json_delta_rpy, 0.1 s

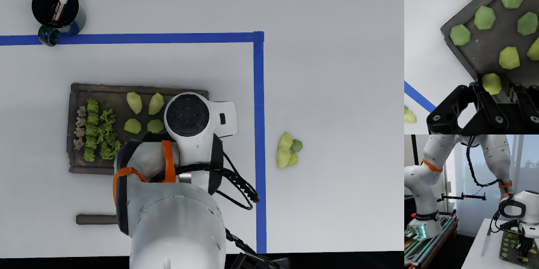R 538 -30 31, 1 -1 -100, 73 68 0, 38. Camera 450 -32 1117, 7 -1 -100, -15 -99 0

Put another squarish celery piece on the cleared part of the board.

{"arm": {"grip": 0.00}}
